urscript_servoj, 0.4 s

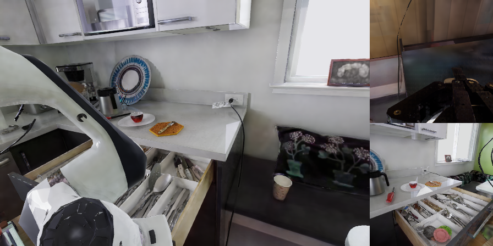R joints -57 2 -9 -148 39 135 -106, 235 -325 -63, 34 30 -89, -18 95 26, 1. Camera 86 -599 412, 74 56 -39, 58 -81 -6
servoj([-0.9867, 0.0344, -0.1498, -2.5863, 0.6886, 2.3500, -1.8420])
rq_move(252)

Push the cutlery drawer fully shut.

servoj([-0.9588, 0.2155, -0.1067, -2.5251, 0.8114, 2.4435, -1.9275])
rq_move(250)
